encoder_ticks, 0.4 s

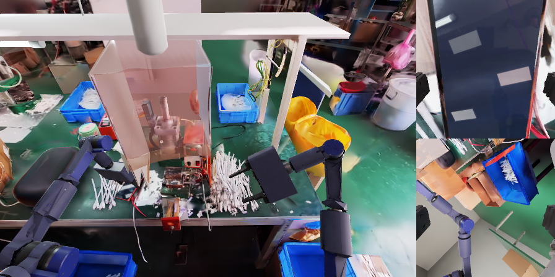R joints -68 98 102 -100 56 119 50, 436 -105 266, -10 86 -49, -55 -46 -69, 81. L joints 31 93 -81 -42 -18 88 9, 624 353 36, 9 -23 -97, -31 -93 19, 82. Base. Camera 87 0 793, 74 -1 -67, -2 -100 0
1272,3162,3207,909,2688,3399,2615,81,2406,3111,1129,1565,1849,3047,2145,82,0,0,2048

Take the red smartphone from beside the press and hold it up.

1272,3162,3207,909,2688,3399,2615,82,2405,3116,1131,1592,1851,3023,2146,82,0,0,2048
